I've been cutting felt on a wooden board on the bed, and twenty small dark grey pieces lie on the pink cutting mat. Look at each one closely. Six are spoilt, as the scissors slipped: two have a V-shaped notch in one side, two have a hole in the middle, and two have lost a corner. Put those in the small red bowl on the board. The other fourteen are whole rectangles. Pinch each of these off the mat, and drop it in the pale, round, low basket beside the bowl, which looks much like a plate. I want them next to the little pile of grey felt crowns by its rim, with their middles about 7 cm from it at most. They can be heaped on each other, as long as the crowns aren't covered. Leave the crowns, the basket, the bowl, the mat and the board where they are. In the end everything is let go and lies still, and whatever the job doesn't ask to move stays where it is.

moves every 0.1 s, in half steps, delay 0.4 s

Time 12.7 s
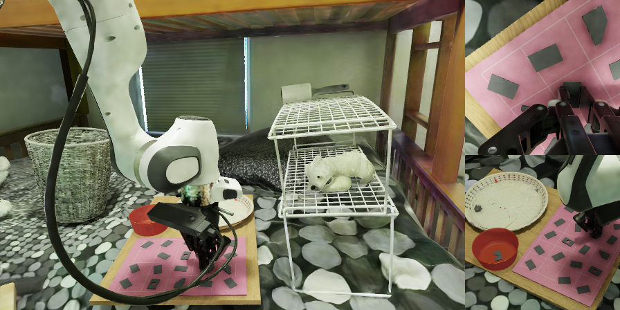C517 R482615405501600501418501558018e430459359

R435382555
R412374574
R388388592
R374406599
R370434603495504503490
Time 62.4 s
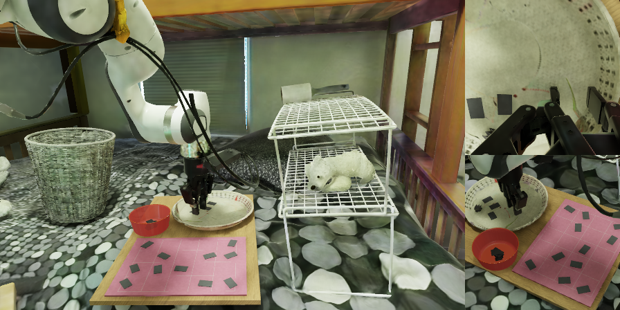C517 R472608460498600499451498413036e434473373

R438488379508508491500
R449498399505506493500
R458514427503504494500
R466526449
R470528464500502498500
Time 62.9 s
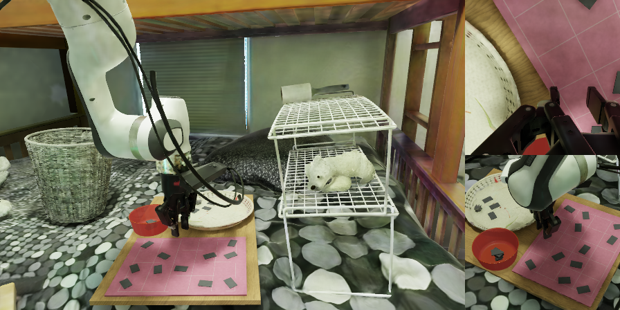C517 R462608433499600502446501416036e428458361

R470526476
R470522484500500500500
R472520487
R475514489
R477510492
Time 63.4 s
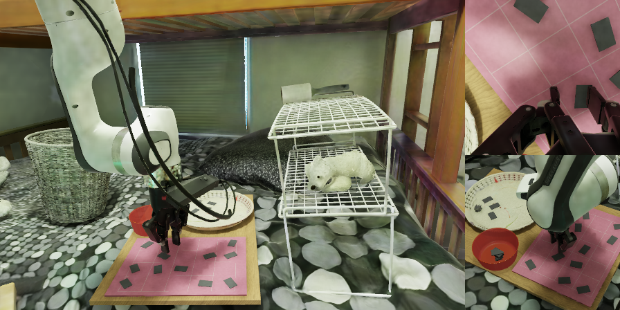C517 R458612422500600501444500417036e426456359

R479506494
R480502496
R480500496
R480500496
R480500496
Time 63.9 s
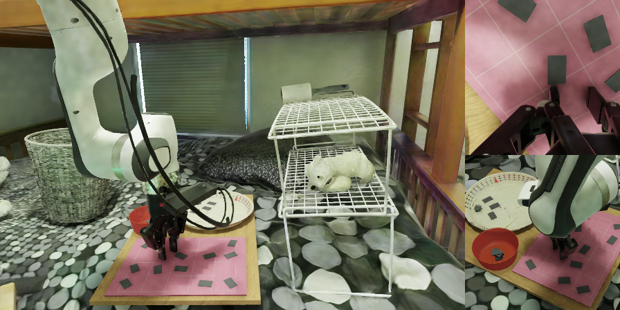C517 R457615420499600499444498417036e427457361

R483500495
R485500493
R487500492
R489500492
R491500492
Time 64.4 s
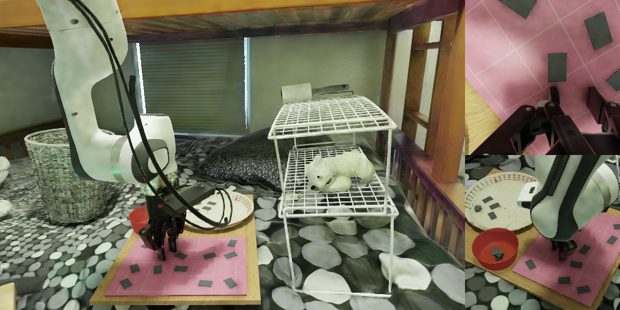C517 R456615420500600500444500417036e427458361

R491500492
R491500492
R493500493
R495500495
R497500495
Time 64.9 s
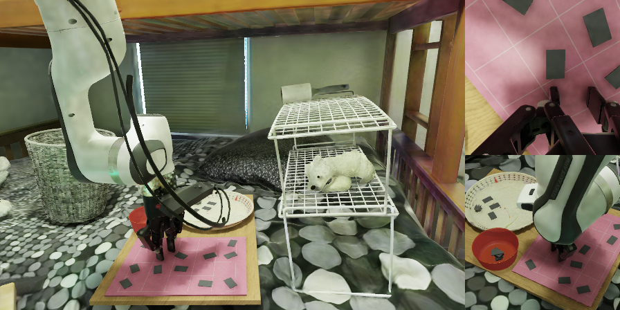C517 R455615420501600502444502417036e427457361

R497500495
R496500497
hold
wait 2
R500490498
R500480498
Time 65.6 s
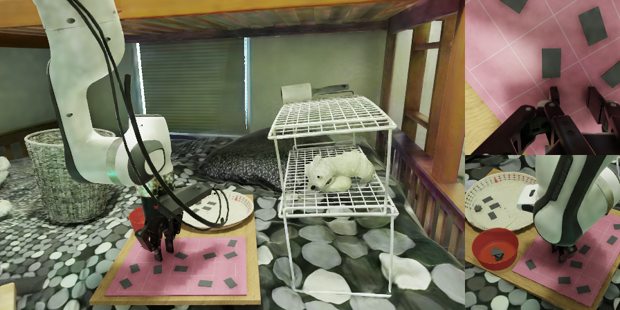C517 R455615420500600501444501417036e427457360

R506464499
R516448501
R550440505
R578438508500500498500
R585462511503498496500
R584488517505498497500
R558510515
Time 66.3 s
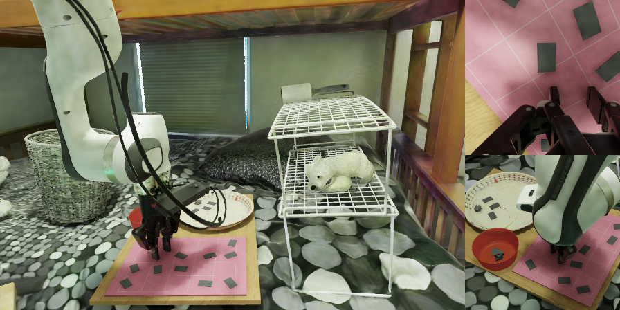C517 R453613419500600501444501417036e426456359

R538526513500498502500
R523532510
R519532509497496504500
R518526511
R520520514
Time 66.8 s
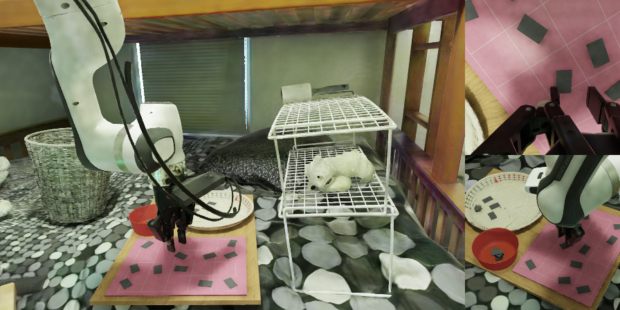C517 R463609419502600502443503418036e426455356

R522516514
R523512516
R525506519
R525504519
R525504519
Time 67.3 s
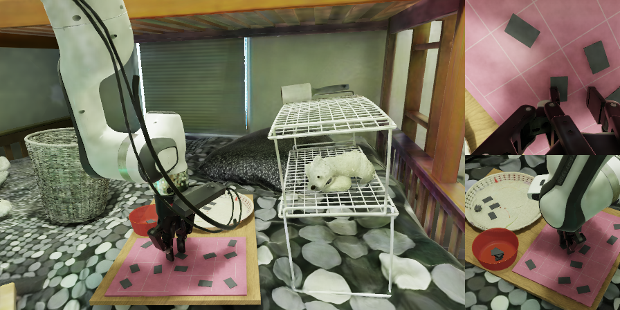C517 R462614417499600500443500418036e430457357

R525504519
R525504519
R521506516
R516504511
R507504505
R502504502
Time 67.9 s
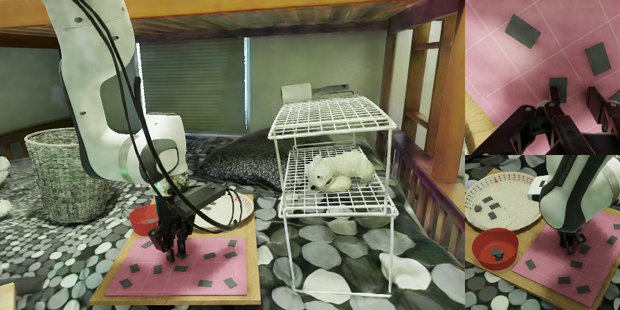C517 R463615417499600500444500417036e430458358

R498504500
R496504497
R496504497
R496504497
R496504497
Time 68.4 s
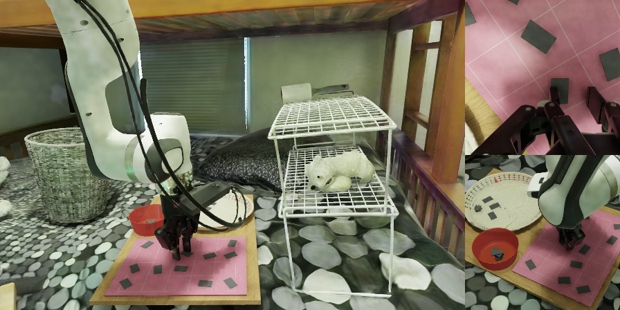C517 R466615419500600501445501417036e431459359

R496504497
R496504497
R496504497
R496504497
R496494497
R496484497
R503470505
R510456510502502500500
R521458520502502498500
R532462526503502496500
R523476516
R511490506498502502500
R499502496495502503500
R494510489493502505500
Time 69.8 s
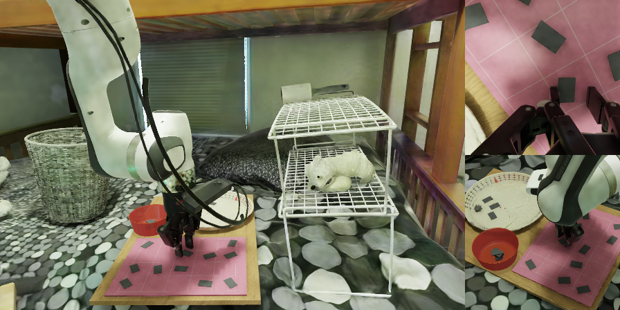C517 R468613422501600503445503416036e431459358

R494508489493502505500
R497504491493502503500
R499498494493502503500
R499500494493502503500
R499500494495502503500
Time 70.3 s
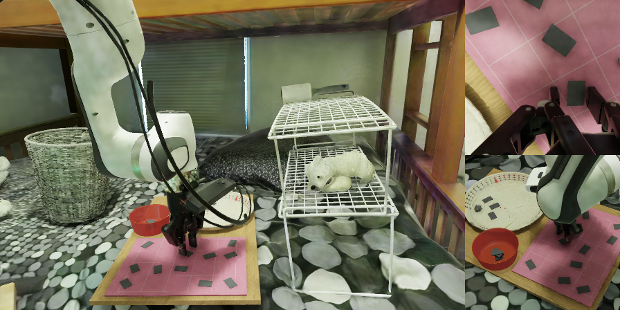C517 R469615423501600503445503417036e432460359

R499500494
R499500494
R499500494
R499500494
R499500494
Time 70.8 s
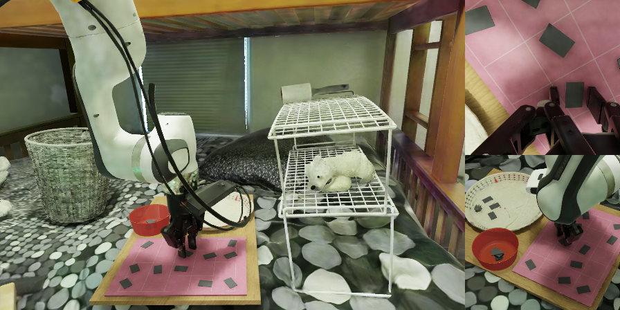C517 R469615422500600503445502417036e433461359

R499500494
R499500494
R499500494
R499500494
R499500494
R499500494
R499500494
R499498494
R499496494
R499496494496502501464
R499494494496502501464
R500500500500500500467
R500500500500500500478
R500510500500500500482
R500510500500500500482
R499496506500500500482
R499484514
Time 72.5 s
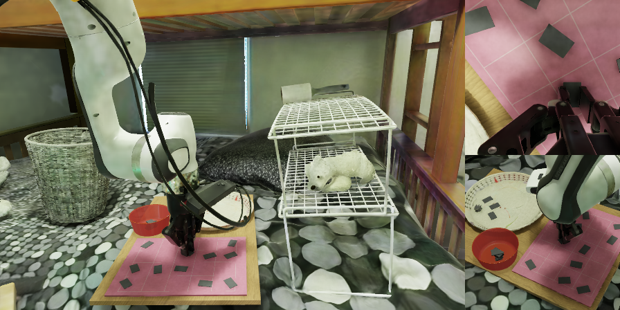C517 R469615422501600502445502417018e433461359

R500468547
R498454579
R495448621
R490446647
R489458665495506503490
R488470671495506505490
R489486673495508505490
R493496674497508508490
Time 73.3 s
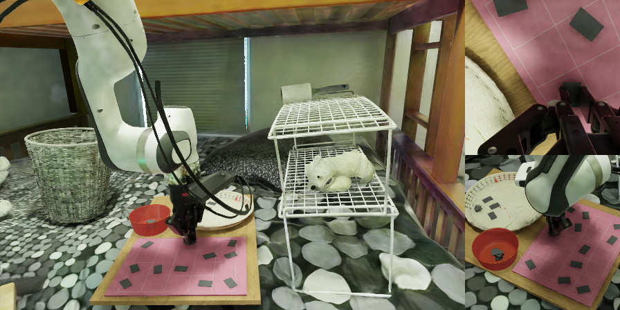C517 R469612433502600504447504415018e432462362

R494508655497510508490
R498514638497510508490
R499516606497510506490
R502516580497508506490
R503508551497508506490
